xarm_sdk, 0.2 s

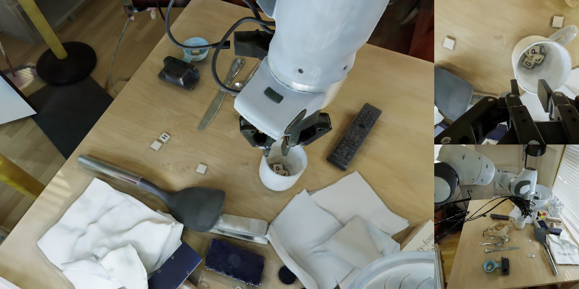R 731 99 152, 0 0 -100, -3 100 0, 28. Camera 961 -1 596, -47 0 -88, 0 100 0
arm.set_servo_cartesian([731.0, 98.6, 152.1, -180.0, 0.1, -178.2])
arm.set_gripper_position(271)

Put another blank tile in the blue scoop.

arm.set_servo_cartesian([715.4, 49.5, 145.0, -179.9, -0.5, -185.6])
arm.set_gripper_position(346)
